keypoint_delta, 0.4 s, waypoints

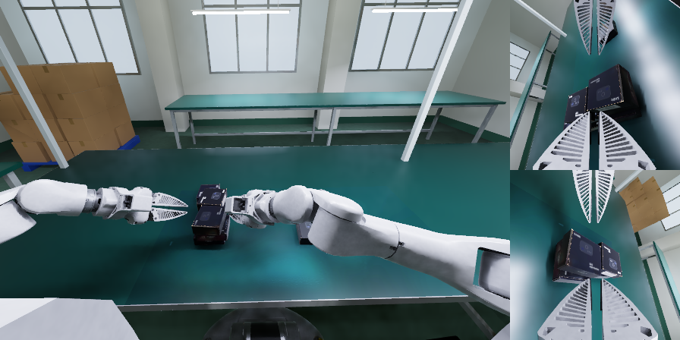R -76 447 517, -52 58 63, 7 -71 70, 16. L -247 450 529, 60 58 55, -4 71 -70, 13. Base. Camera 599, -1 50 87, 100 1 0

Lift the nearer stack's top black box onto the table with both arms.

R496505496499502497500496504 L495499502499505495500498502 B499500500
